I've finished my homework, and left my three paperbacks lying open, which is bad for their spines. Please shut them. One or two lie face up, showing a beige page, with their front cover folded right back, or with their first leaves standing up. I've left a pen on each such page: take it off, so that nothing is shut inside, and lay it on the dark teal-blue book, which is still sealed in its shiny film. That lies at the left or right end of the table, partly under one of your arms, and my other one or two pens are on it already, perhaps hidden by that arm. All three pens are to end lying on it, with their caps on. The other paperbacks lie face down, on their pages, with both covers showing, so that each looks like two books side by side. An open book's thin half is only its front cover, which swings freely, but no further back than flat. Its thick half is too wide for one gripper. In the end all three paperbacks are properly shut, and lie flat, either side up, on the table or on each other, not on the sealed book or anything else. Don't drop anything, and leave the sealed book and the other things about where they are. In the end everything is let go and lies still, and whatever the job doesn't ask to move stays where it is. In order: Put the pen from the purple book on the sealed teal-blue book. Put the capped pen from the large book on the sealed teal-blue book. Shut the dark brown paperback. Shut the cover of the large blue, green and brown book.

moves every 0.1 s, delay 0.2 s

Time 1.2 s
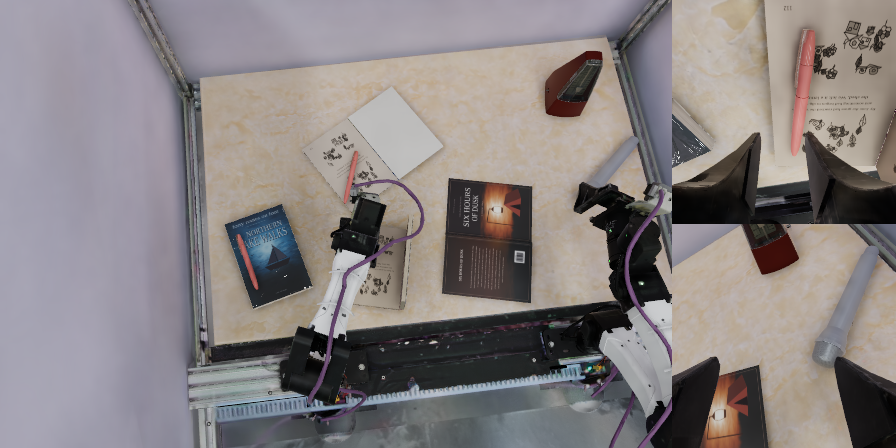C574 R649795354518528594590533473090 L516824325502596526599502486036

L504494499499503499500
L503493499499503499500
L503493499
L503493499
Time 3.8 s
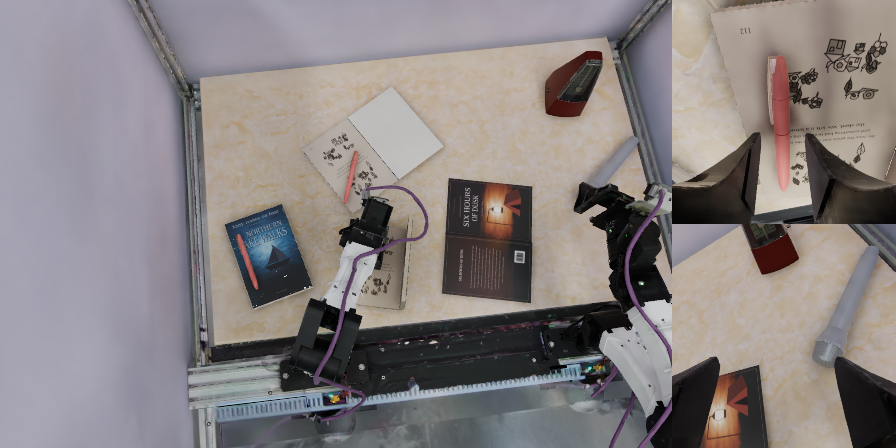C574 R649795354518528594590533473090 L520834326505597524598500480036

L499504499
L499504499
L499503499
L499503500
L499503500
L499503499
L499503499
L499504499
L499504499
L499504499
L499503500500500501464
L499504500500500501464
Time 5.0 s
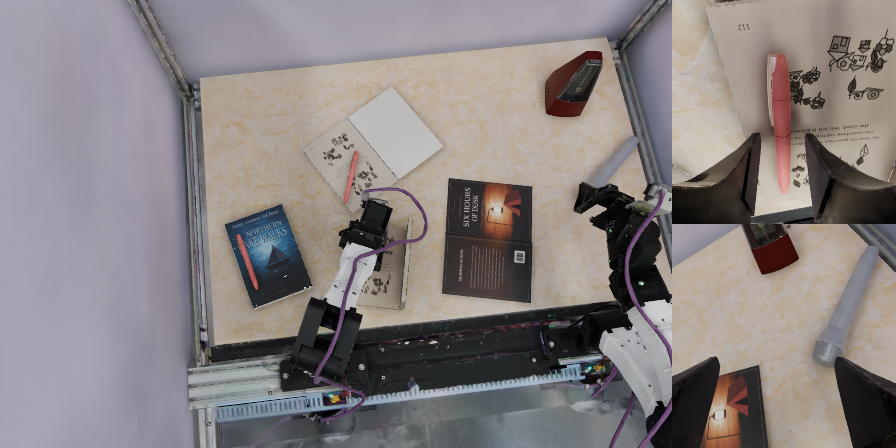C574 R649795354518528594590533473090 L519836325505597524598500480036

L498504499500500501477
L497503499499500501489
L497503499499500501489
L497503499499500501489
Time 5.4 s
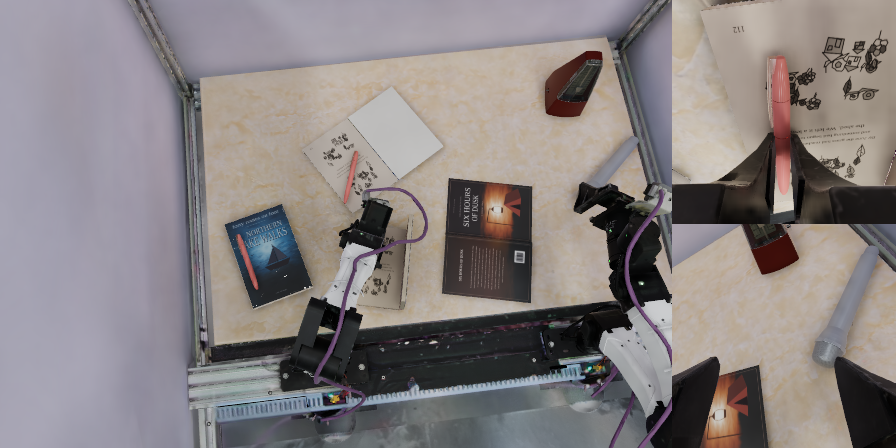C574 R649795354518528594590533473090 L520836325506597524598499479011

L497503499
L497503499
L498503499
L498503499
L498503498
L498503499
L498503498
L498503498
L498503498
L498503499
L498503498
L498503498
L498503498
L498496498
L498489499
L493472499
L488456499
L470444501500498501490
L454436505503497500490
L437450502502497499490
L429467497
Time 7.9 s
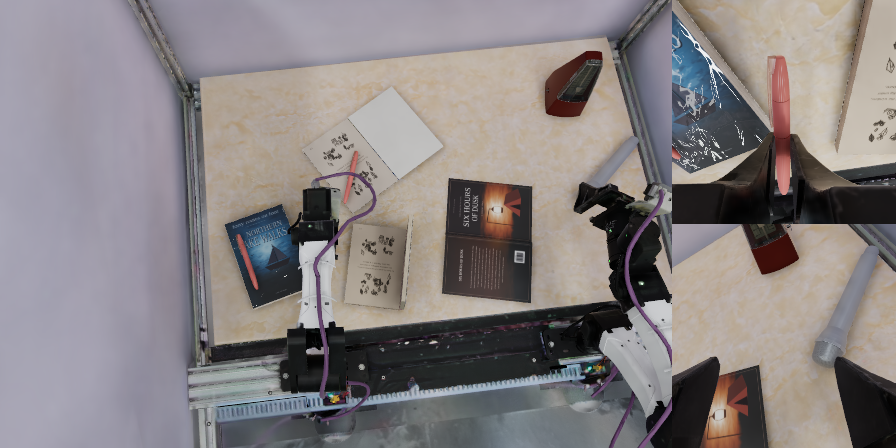C574 R649795354518528594590533473090 L488822326501598522599502489011

L450512506503506498490
L463521510504506498490
L480520513507506498490
L492519511506505498490
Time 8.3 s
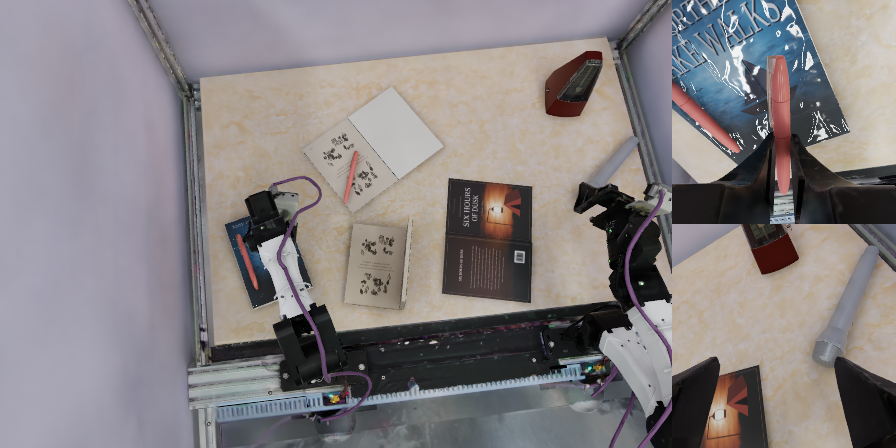C574 R649795354518528594590533473090 L469827324501598518600500490011

L499513510506503498490
L500508510506501499490
L500503510506500499490
L500501508505500498490
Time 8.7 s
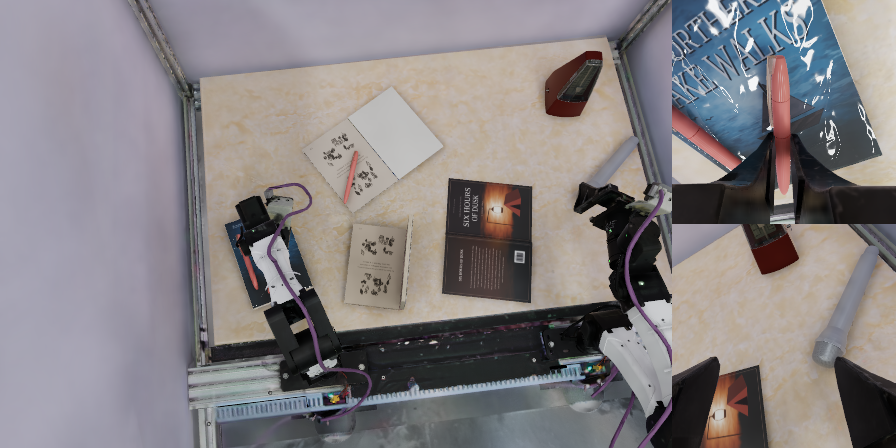C574 R649795354518528594590533473090 L467834325503598519599500486011

L501497507504500498490
L501498506504500498490
L501497506504500498490
L501497506504500498490
L501497506504500498490
L501497506504500498490
L501497506503500498490
L501498506503500498490
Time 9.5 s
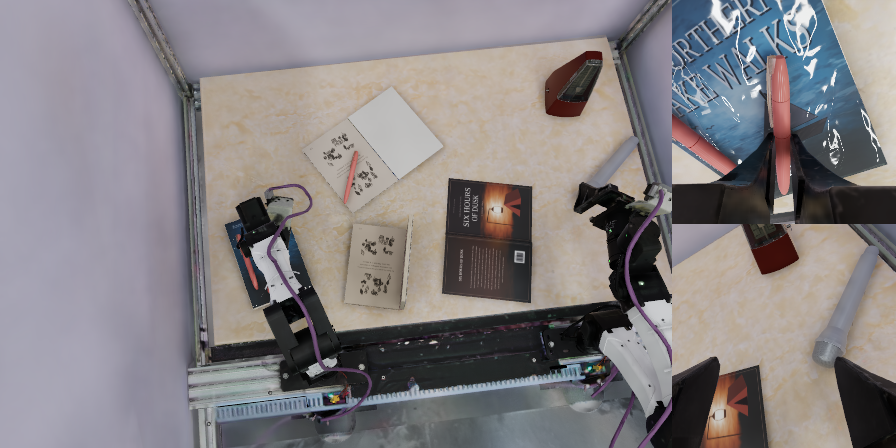C574 R649795354518528594590533473090 L467835325503598520599500486011

L501497506503500498490
L501497506503500498490
L501497506503500498490
L501497506503500498490
L501497506503500498490
L501497506503500498519
L501496506503500498519
L501493506503500498518
L504491504502500497500
L503482503
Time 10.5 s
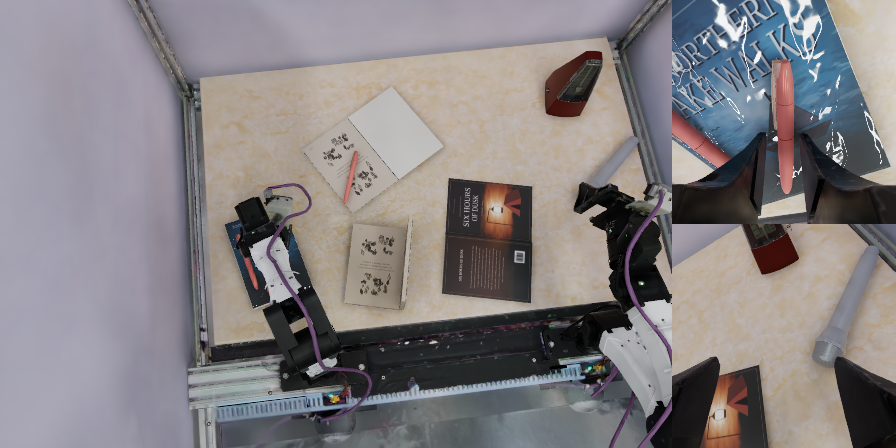C574 R649795354518528594590533473090 L467835326502598522599501485028

L502473502
L501461502
L500451503
L512447515
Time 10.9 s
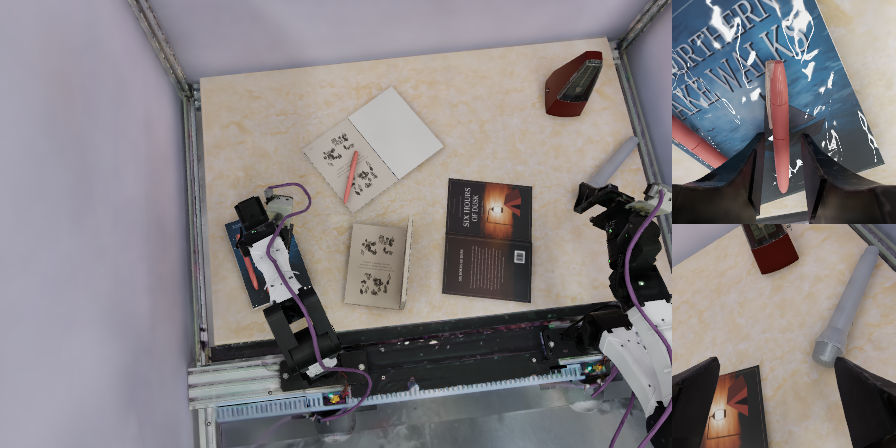C574 R649795354518528594590533473090 L467834327504598522599499485029

L525447525
L541457540500500499500
L553469549499500499500
L555484552496497499500
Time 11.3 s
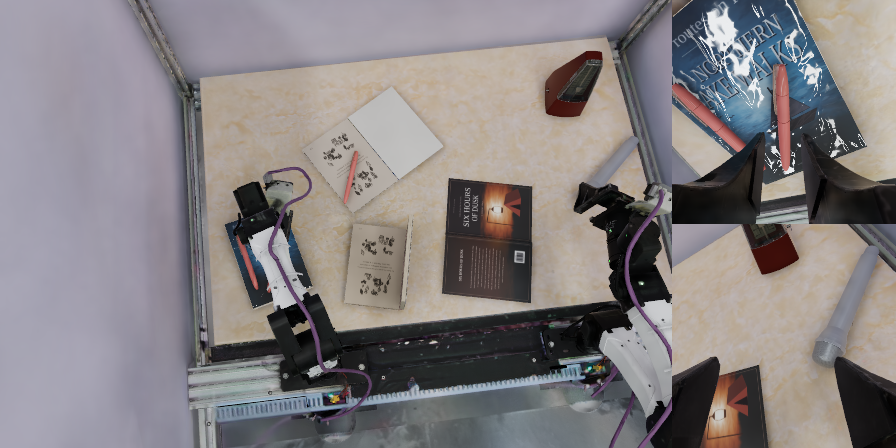C574 R649795354518528594590533473090 L472820336505596527598500481029

L553491552495495500500
L551491555497494501500
L550488557499494502500
L548493555499494502500
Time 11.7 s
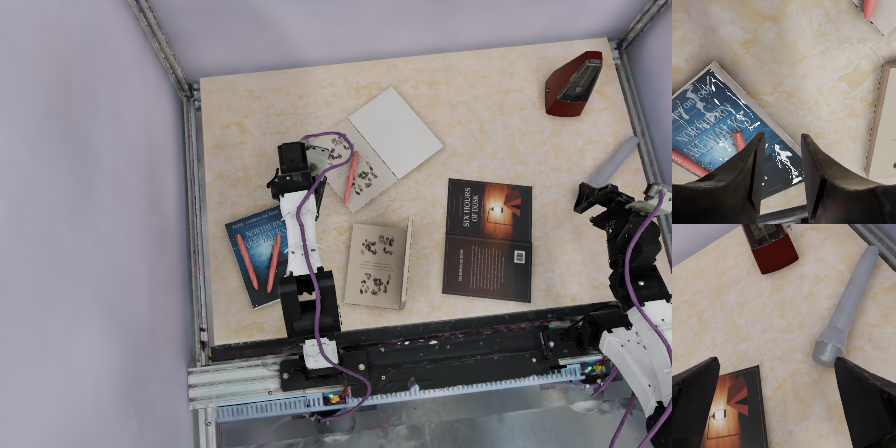C574 R649795354518528594590533473090 L490819356508597523597498476029

L547498553499494502500
L537509540498494502500
L528516529498494502500
L516513515498495502500
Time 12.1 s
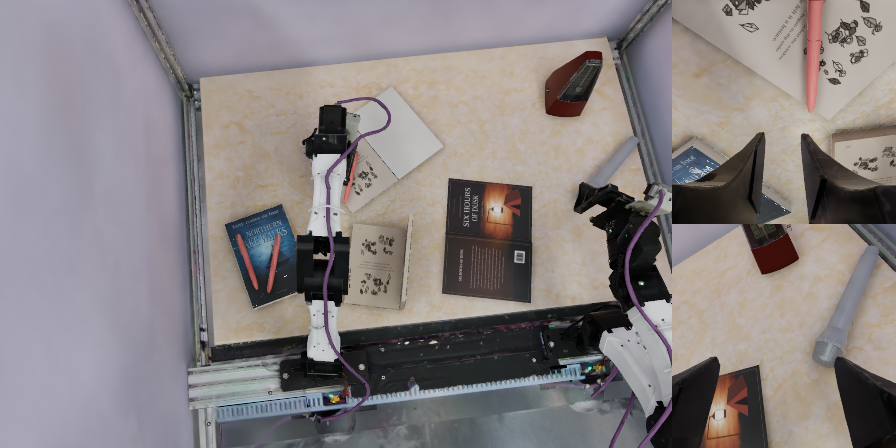C574 R649795354518528594590533473090 L507822376508597525597498475029

L509504511499495502500
L504493508501495502500
L502486506502496502500
L501485502502497502500
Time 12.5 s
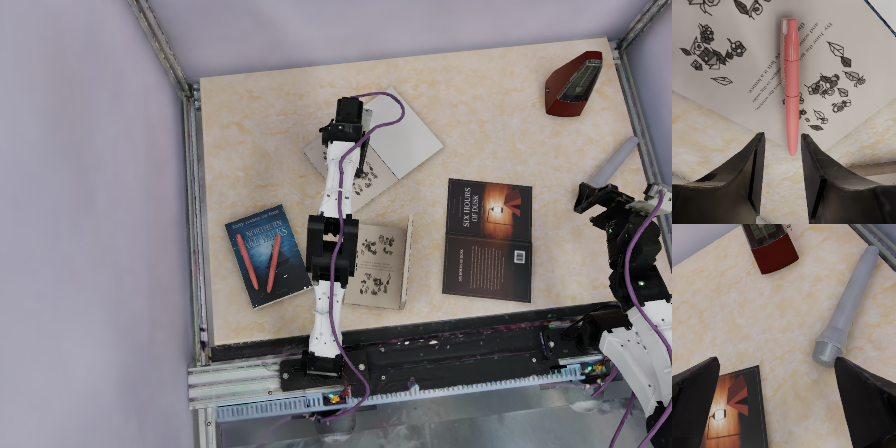C574 R649795354518528594590533473090 L511830380507597521597498477029

L501486501502497502500
L501486501501497502500
L501486501501497502500
L501486501501498502500
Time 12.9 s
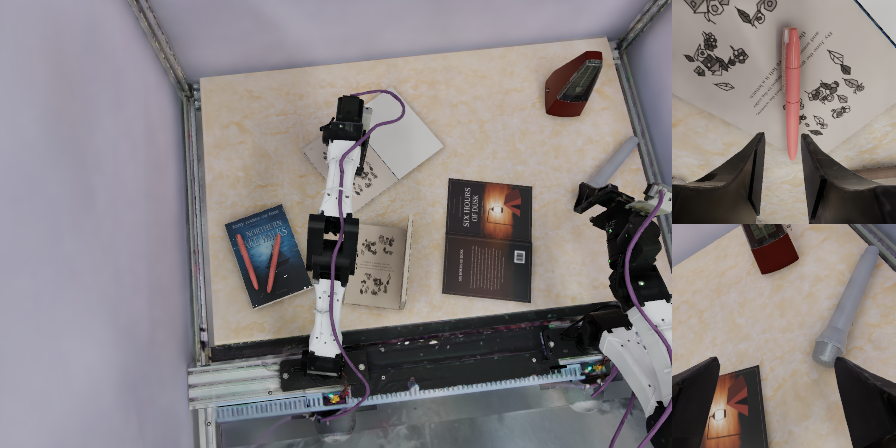C574 R649795354518528594590533473090 L511830380507597521597498478029

L500491499
L499496497
L498498498
L499498499
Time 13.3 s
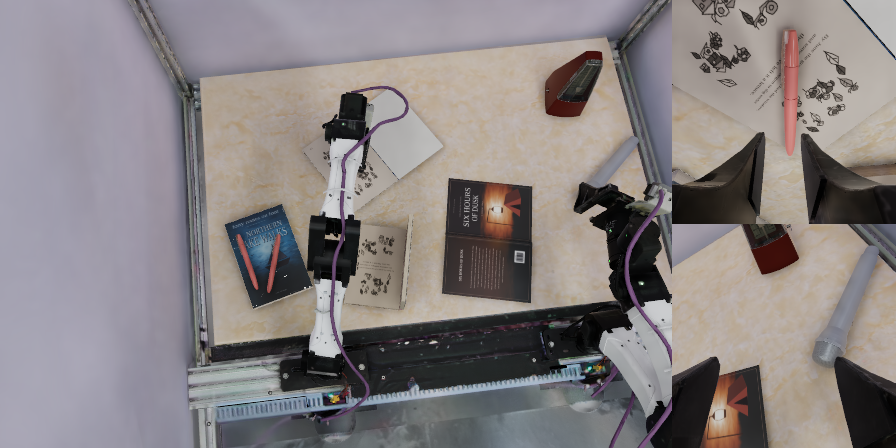C574 R649795354518528594590533473090 L512827381505597523598500479029

L500497501
L500498501
L500498501
L500498501
L500498501
L500498501
L500498501
L500498501
L500498501
L503507504501501499515
L507517506501502499515
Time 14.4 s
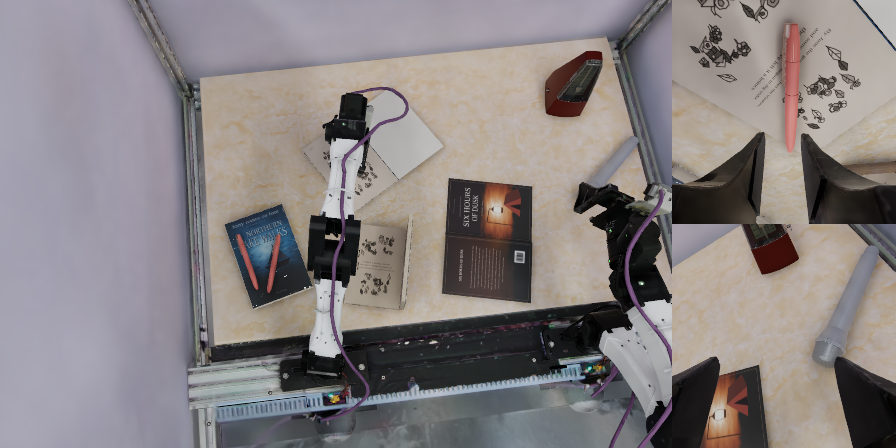C574 R649795354518528594590533473090 L511827380504598521598500480029

L508525507501502499511
L508533505
L506535502
L505536501
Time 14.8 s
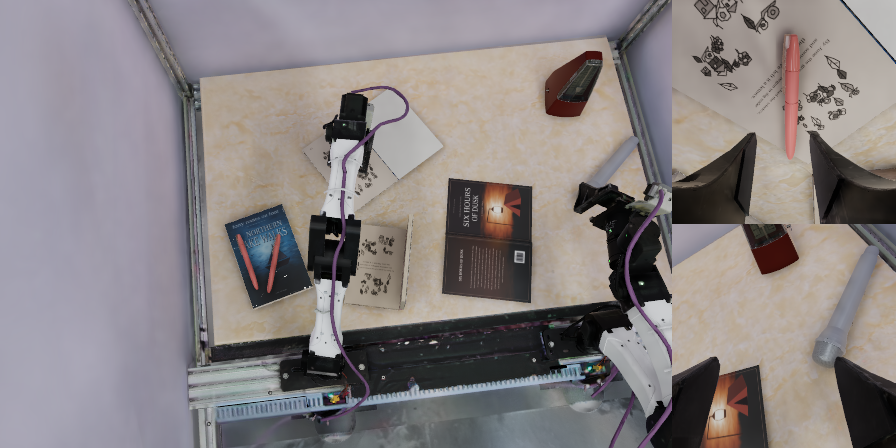C574 R649795354518528594590533473090 L512829382505597524598500479043

L503533501
L503531500497501500500
L503527498497501500500
L502524497496501501500
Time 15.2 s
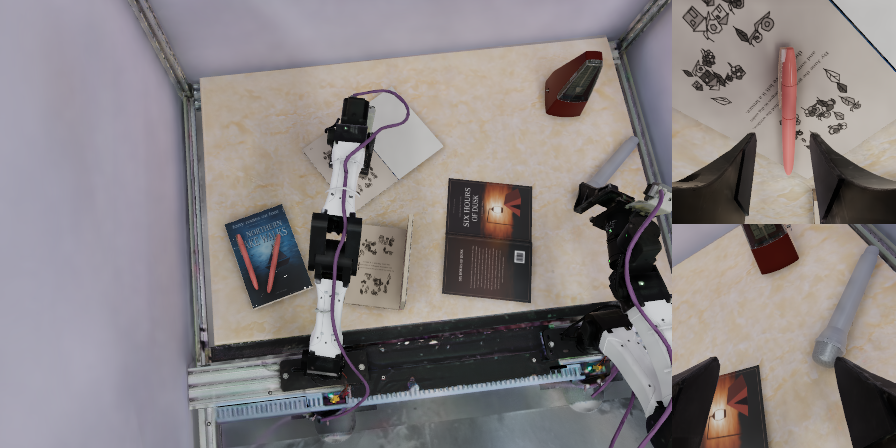C574 R649795354518528594590533473090 L513833383505596526598500479043

L502522496496501501500
L502520497496501501500
L503520497496501500500
L502519496496501500500
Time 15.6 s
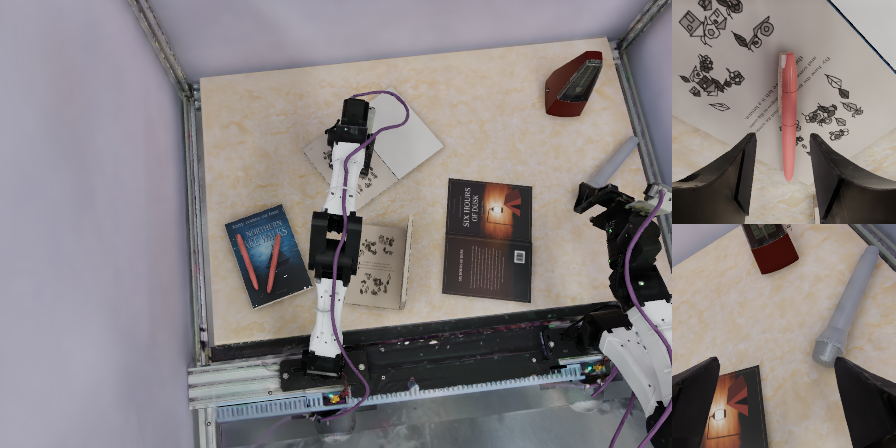C574 R649795354518528594590533473090 L513834383505596526598500479043

L501512497
L500504499
hold
L500500500500500500460
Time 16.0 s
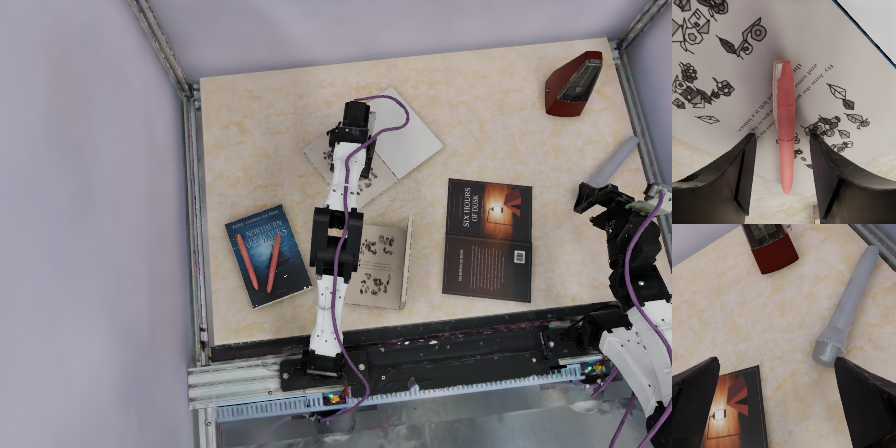C574 R649795354518528594590533473090 L513839382505597523598500479043

L500500500500500500460
L500500500500500500469
L500500499500500500489
L500500499500500500489
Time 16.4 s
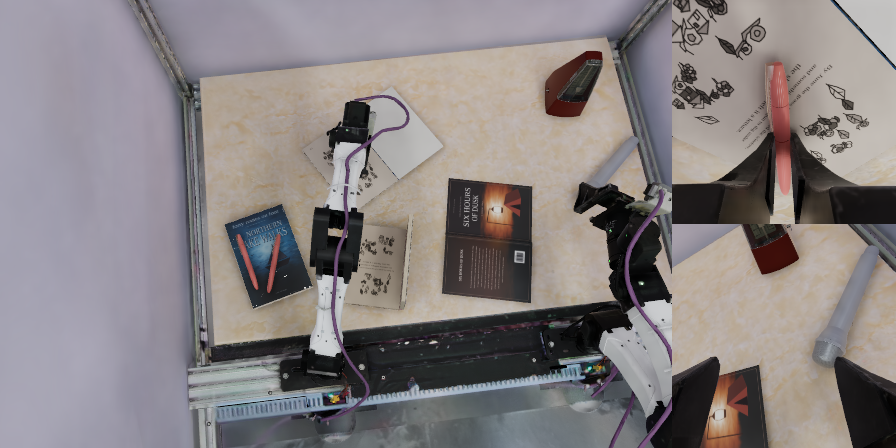C574 R649795354518528594590533473090 L513839382505597523598500478011

L500500499500500500489
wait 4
L500493499
L500485499
L495470496
L490454492500498500490
L475442481501495500490
L461431473503493500490
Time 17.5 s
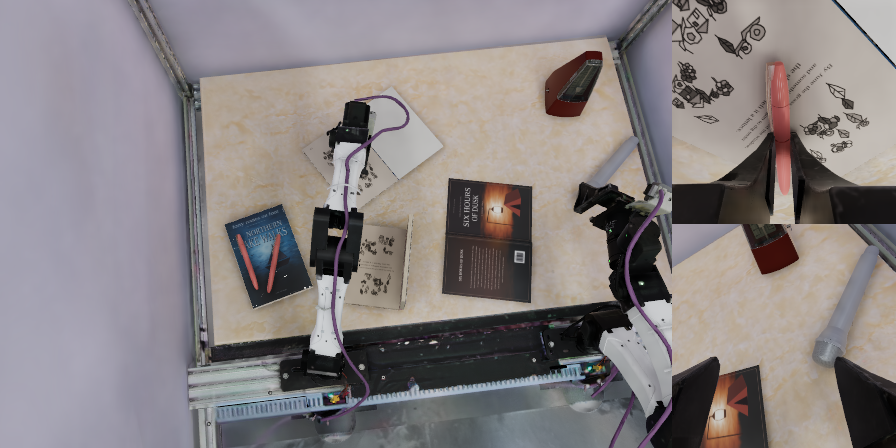C574 R649795354518528594590533473090 L513838380505598520598500478011

L446437463504491500490
L435452455503489500490
L434473451502490500490
L437486453501491500490
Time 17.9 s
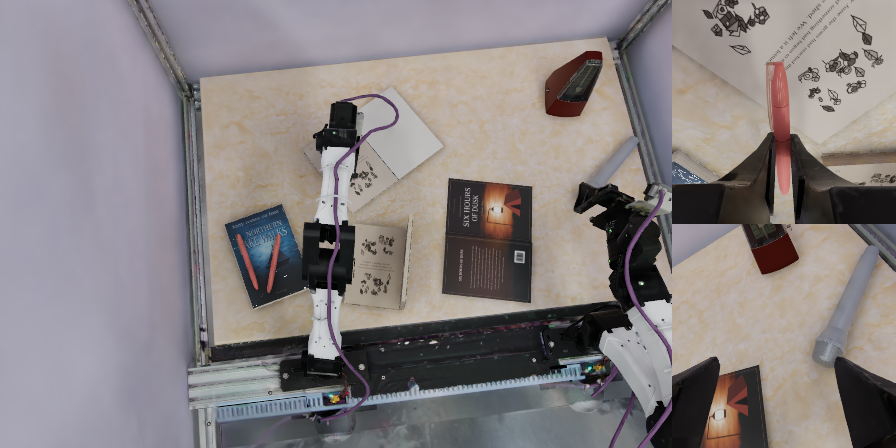C574 R649795354518528594590533473090 L501823371503598522599500487011

L441489458503493499490
L442486462506494499490
L442485463507494499490
L441486463507494500490
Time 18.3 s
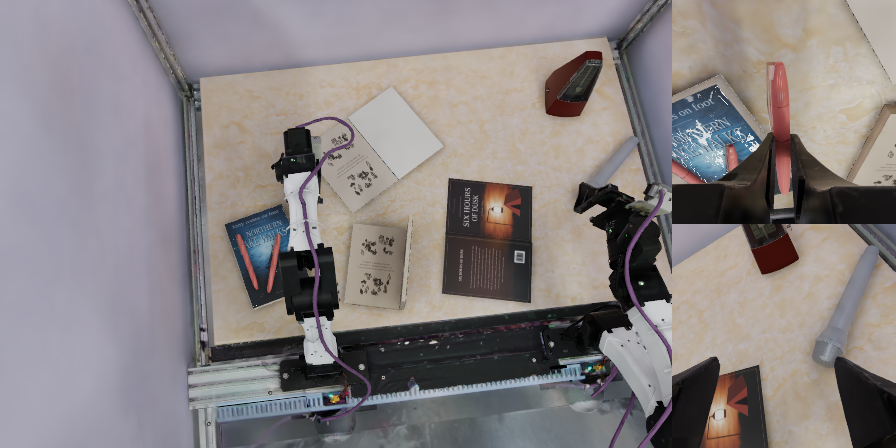C574 R649795354518528594590533473090 L481824353500598517600500499011

L445500466506494500490
L448514466505495500490
L465519479505498500490
L479516492506501500490
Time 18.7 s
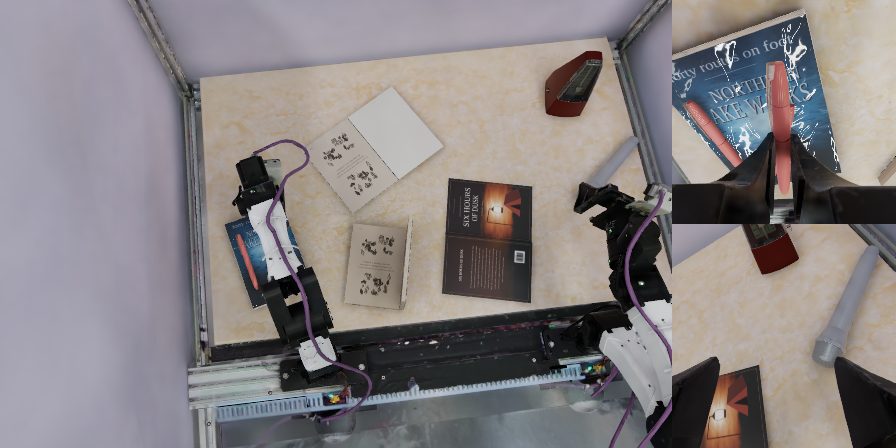C574 R649795354518528594590533473090 L463826338498598519599500510011

L490508507507503501490
L496506512507504501490
L497505511506503501490
L498507508504502500490
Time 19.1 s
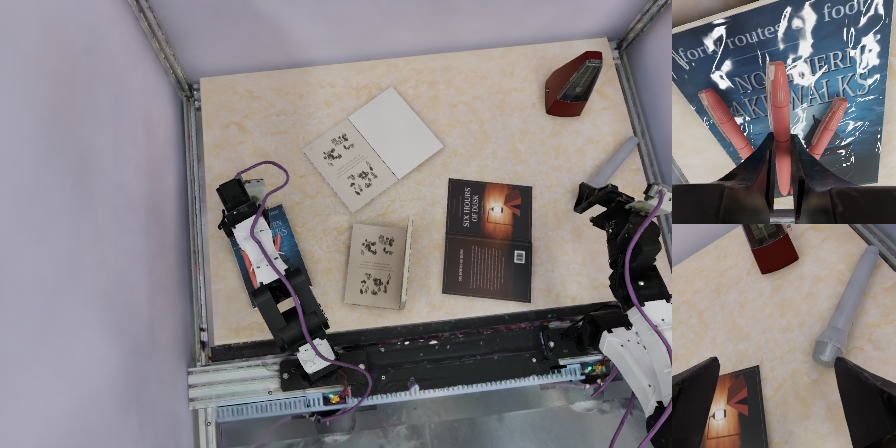C574 R649795354518528594590533473090 L458832334498598519599500512011

L498505506503501499490
L498503506503501499490
L499502505
L500501504
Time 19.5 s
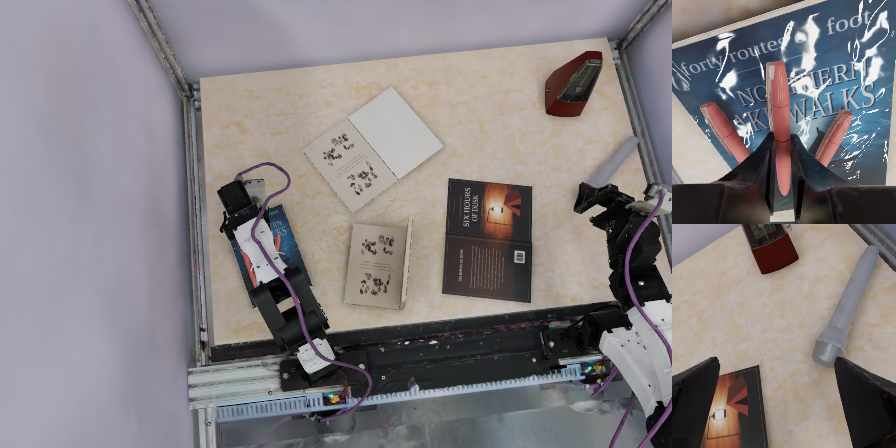C574 R649795354518528594590533473090 L458834335497597522599501511011

L500499504
L500499503
L500499503
L500499503
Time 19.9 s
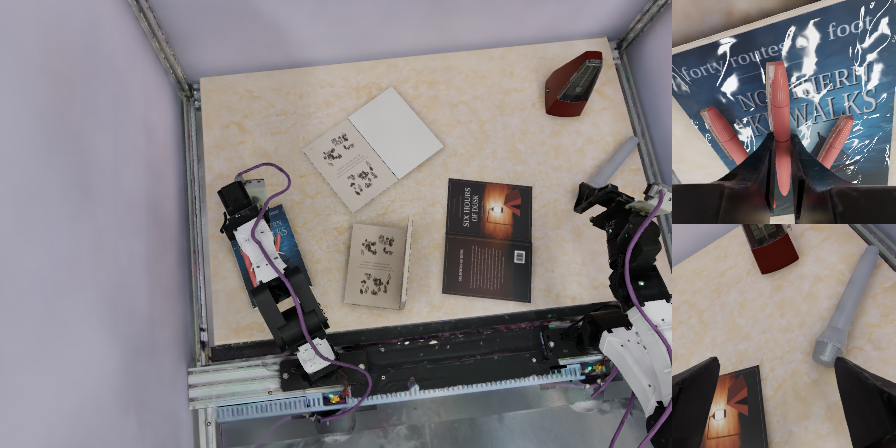C574 R649795354518528594590533473090 L458835335497597523599501511011

L500499503
L500498503
L500498503
L499498503
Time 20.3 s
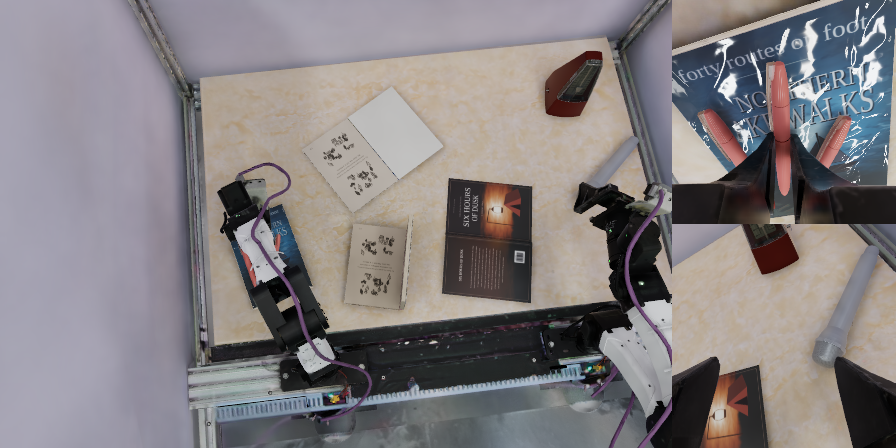C574 R649795354518528594590533473090 L458835336498597523600500509011

L499498502
L499498501
L499498500
L499498499
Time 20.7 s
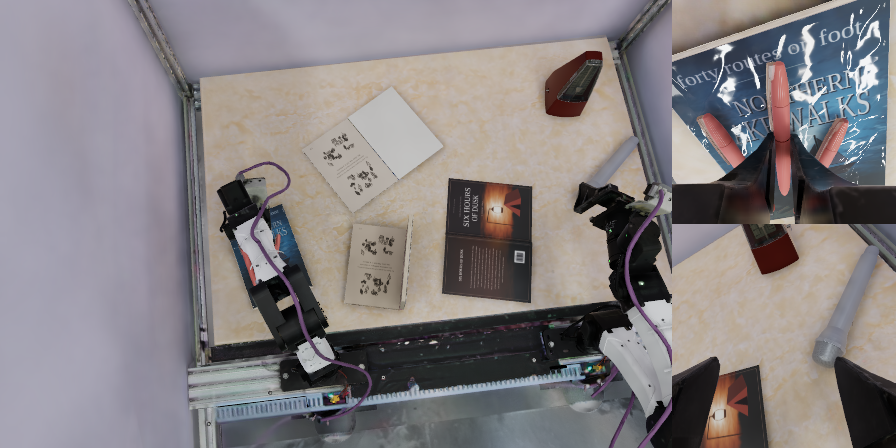C574 R649795354518528594590533473090 L458835336499597524600499509011

L499498500500499501516
L499499499500499501516
L499499499500500501515
hold
hold
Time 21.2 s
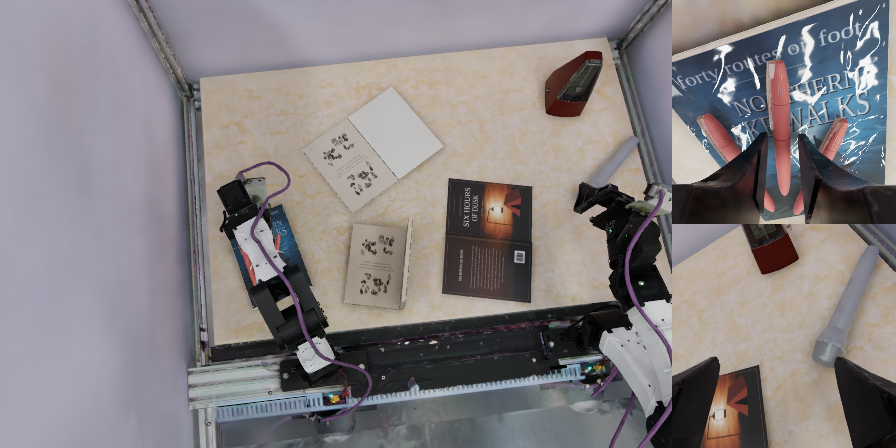C574 R649795354518528594590533473090 L458835336499597524600499509025

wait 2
L499496499
L499493499
L499484499
L499475500
L498463500
L499456499
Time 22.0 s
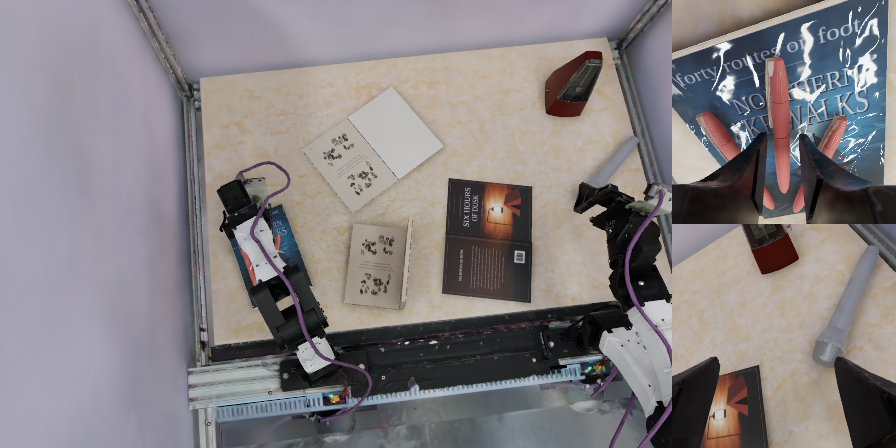C574 R649795354518528594590533473090 L458834336499597523600499509026

L509447496500508500500
L519442492500517499500
L531433488499528498500
L542426486499536497500
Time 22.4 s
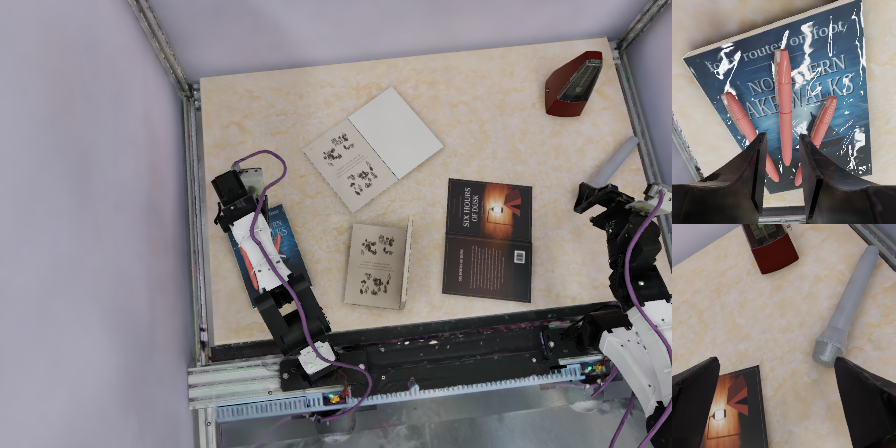C574 R649795354518528594590533473090 L457820338498597526600501506026

L558429485499542496500
L568436481498546495500
L581457475496547495500
L588473473495546495500
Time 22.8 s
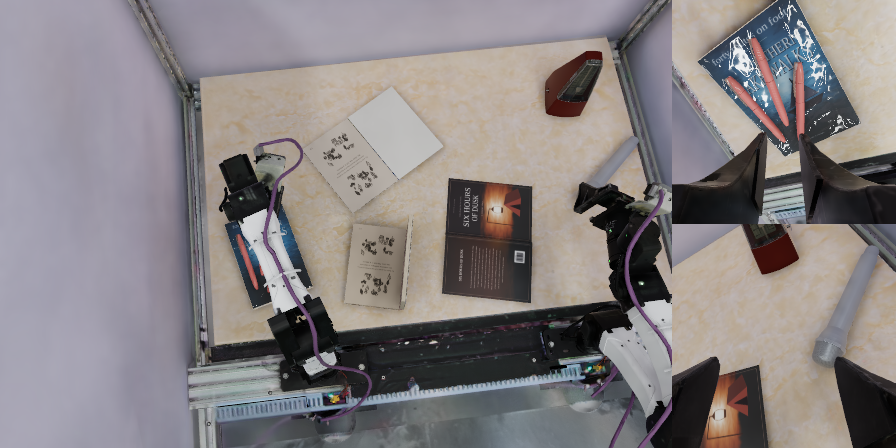C574 R649795354518528594590533473090 L469797339506596528595503470026

L591488472496544495500
L590495474497541495500
L588499476498539496500
L586503477498538496500
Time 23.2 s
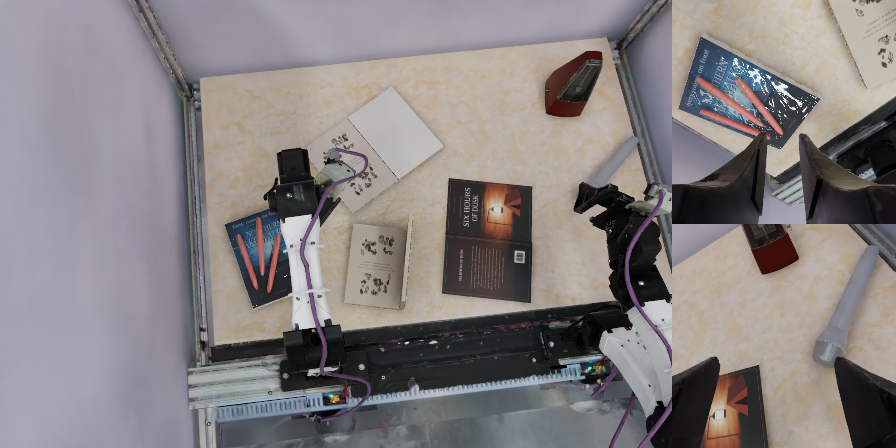C574 R649795354518528594590533473090 L494790336518596521575501434026

L585504479498537496500
L584505480498536497500
L582508482498536497500
L582511487498536497500
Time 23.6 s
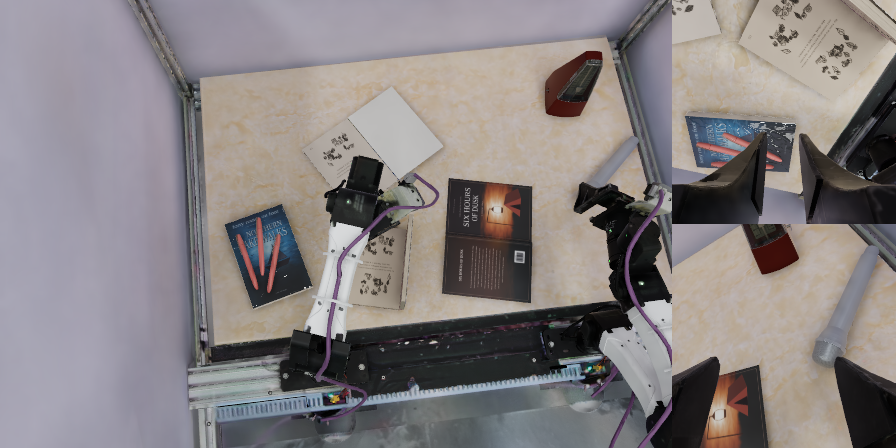C574 R649795354518528594590533473090 L525789329528595511537500407026

L571514491499531497500
L562515494500527496500
L545513497500519496500
L534509499500514496500
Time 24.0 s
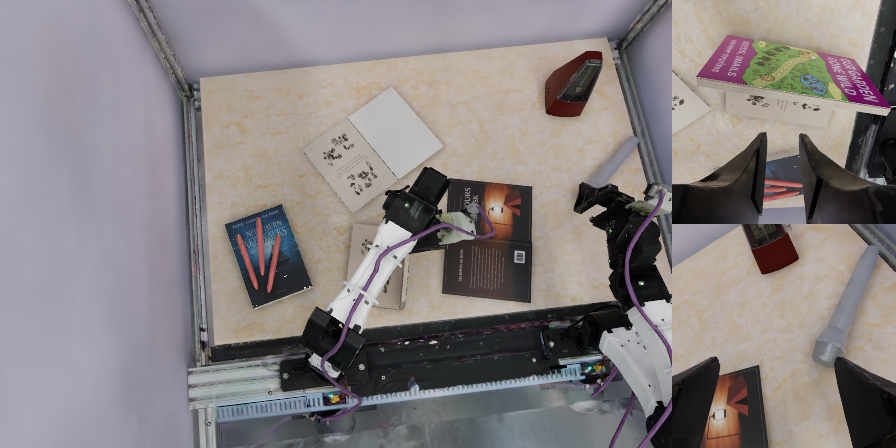C574 R649795354518528594590533473090 L547793324529596499503498400026

L521504501500508496500
L514501501500505496500
L510501500500503496500
L509501499499503497500
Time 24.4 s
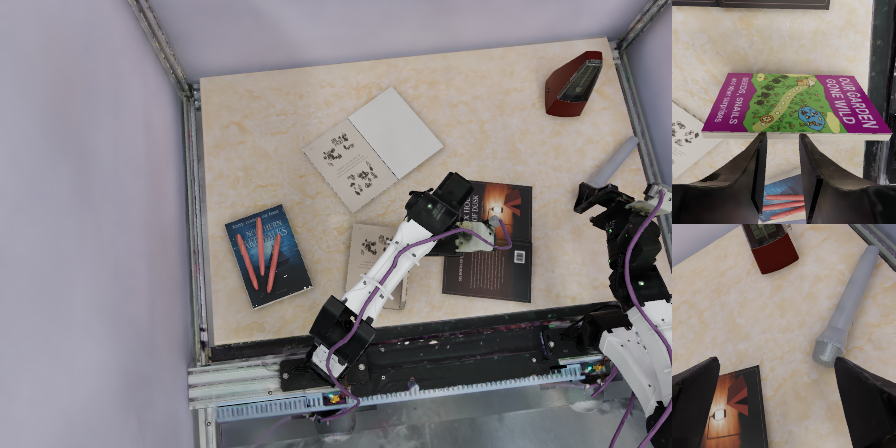C574 R649795354518528594590533473090 L554795324529596497493499400026

L509501499499503497500
L508501498499502497500
L508501498499502497500
L506501499
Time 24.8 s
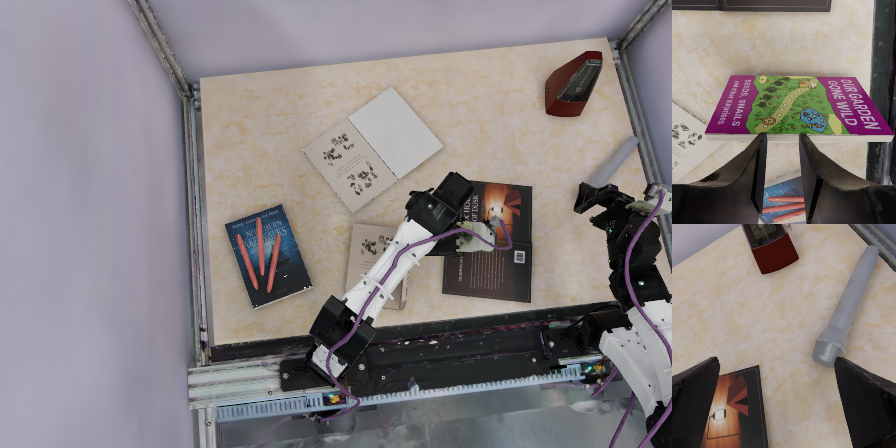C574 R649795354518528594590533473090 L554795324531595497492499400026

L503501499
hold
hold
hold
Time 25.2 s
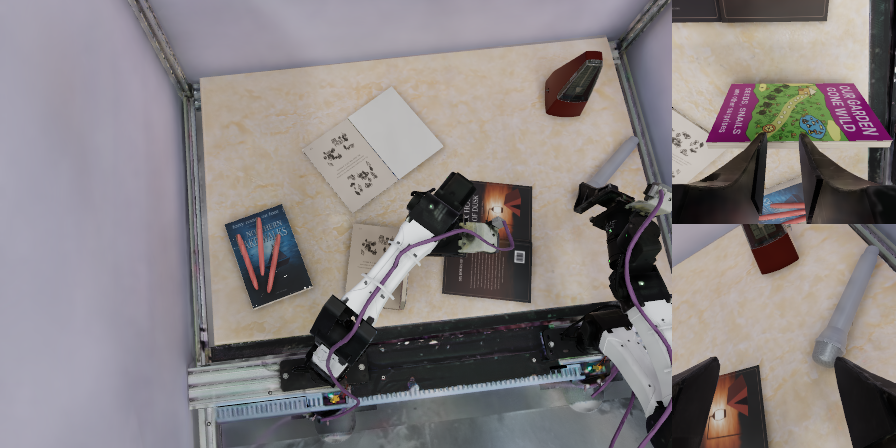C574 R649795354518528594590533473090 L556795324533594496491499400026

hold
L500507501
L500514501
L501528501
L501540500
L493539501
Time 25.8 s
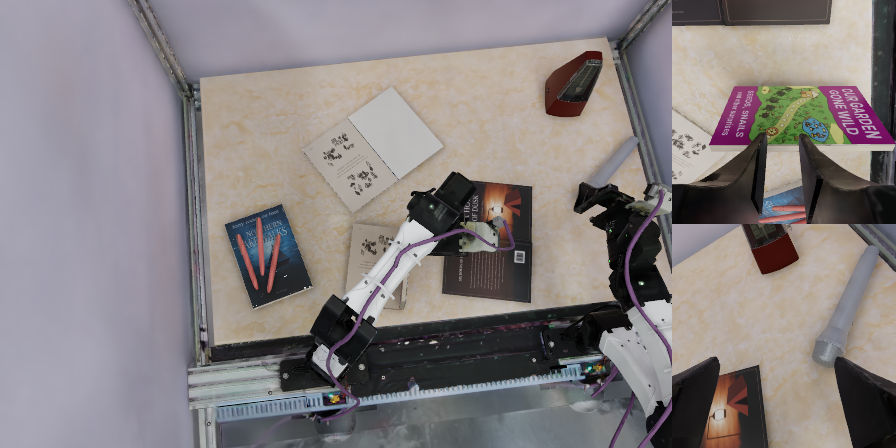C574 R649795354518528594590533473090 L557796325533594496491499400026

L487531505
L477519507
L468508508503499498500
L462502507503499498500
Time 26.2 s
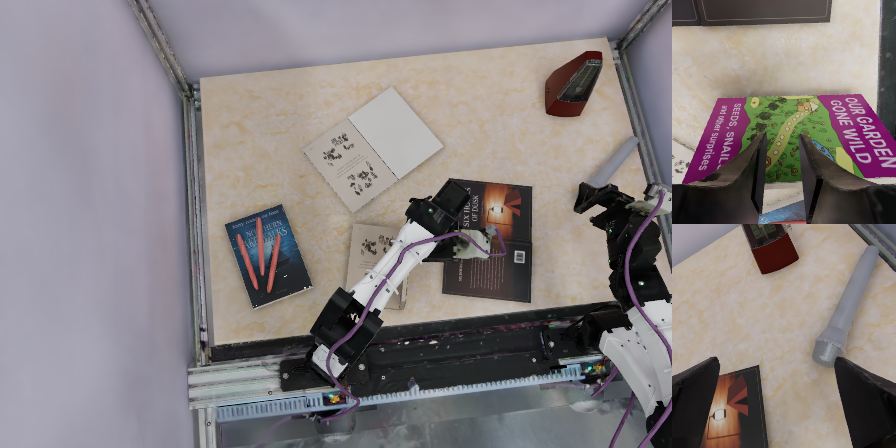C574 R649795354518528594590533473090 L554810324530595492490495401026

L460501504503500498500
L462506501
L464511499
L472510499
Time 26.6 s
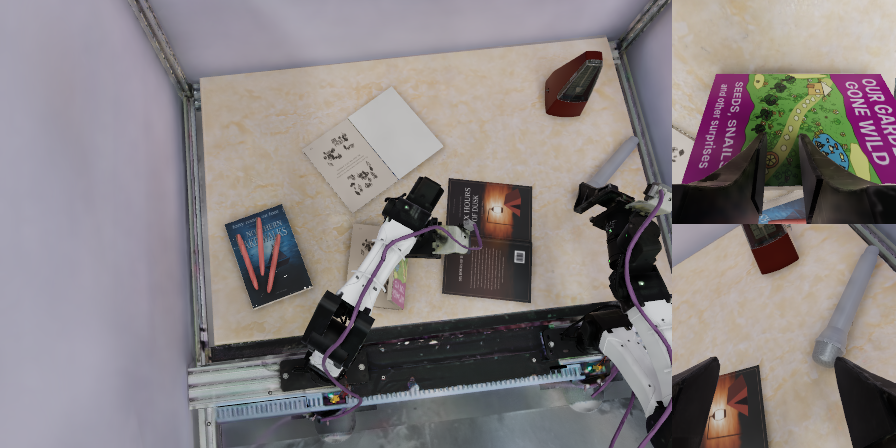C574 R649795354518528594590533473090 L543812327532595495492497400026

L480508498
L489502498
L493500496
L494498496
